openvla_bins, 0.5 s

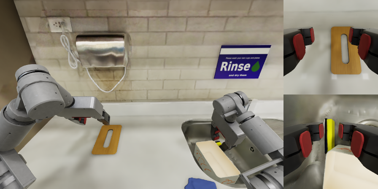R 491 309 864, 22 66 72, 23 68 -69, 54. L -248 142 719, 0 41 91, 100 5 -2, 106. Base. Camera 556, -1 -90 -44

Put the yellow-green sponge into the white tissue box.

130 131 135 129 129 127 123 128 128 128 128 128 128 255 128 128 128
